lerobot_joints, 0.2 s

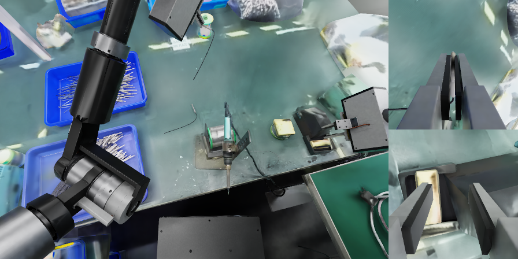R joints 127 -57 -110 -93 51 105 -68, 472 -355 94, 14 20 -97, 99 1 15, 24. L joints -136 -115 111 -74 -3 93 -86, 713 58 295, 43 -33 -84, 68 -49 55, 2. Camera 257 79 638, 39 -1 -92, -1 -100 0
{"right_j1.pos": 127.3, "right_j2.pos": -57.4, "right_j3.pos": -109.8, "right_j4.pos": -93.2, "right_j5.pos": 51.0, "right_j6.pos": 105.5, "right_j7.pos": -68.0, "right_grip.pos": 30, "left_j1.pos": -136.5, "left_j2.pos": -114.6, "left_j3.pos": 110.6, "left_j4.pos": -74.4, "left_j5.pos": -2.8, "left_j6.pos": 92.7, "left_j7.pos": -86.5, "left_grip.pos": 3}

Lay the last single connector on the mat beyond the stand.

{"right_j1.pos": 128.0, "right_j2.pos": -65.7, "right_j3.pos": -107.9, "right_j4.pos": -90.6, "right_j5.pos": 46.3, "right_j6.pos": 97.0, "right_j7.pos": -66.6, "right_grip.pos": 29, "left_j1.pos": -136.5, "left_j2.pos": -114.6, "left_j3.pos": 110.6, "left_j4.pos": -74.4, "left_j5.pos": -2.8, "left_j6.pos": 92.7, "left_j7.pos": -86.5, "left_grip.pos": 0}
